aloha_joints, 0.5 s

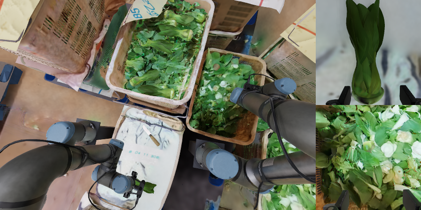R joints -103 -112 -134 -26 97 -95, 378 -569 601, 1 16 -99, 99 -13 -1, 76. L joints -189 -120 -142 -6 71 -2, -276 38 571, -34 -2 -94, -93 12 34, 70. Camera 102 -144 1543, 16 11 -98, 17 -98 -9
[-3.290, -2.087, -2.471, -0.108, 1.243, -0.042, 0.80, -1.792, -1.951, -2.342, -0.450, 1.701, -1.665, 0.87]

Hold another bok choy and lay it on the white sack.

[-3.085, -1.609, -2.518, -0.504, 1.353, -0.420, 0.80, -1.793, -1.680, -2.245, -0.846, 1.809, -1.723, 0.87]
